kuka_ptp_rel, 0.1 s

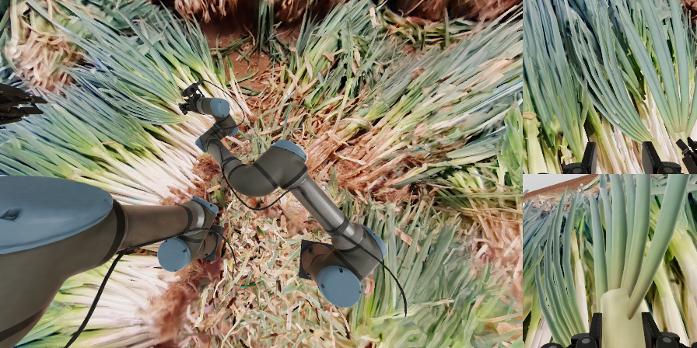R joints -39 -165 -41 3 110 6, 682 499 289, 30 89 -36, 89 -39 -23, 36. L joints -16 -91 -90 -73 59 21, 420 740 587, 58 9 -81, 62 -69 37, 42. Camera 219 -40 947, 20 10 -98, 14 -99 -7

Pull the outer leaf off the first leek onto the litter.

R: PTP_REL {A1 0.04, A2 -0.04, A3 0.07, A4 -0.62, A5 -0.17, A6 -0.12}
R: GRIP(35.8)
L: GRIP(42.3)
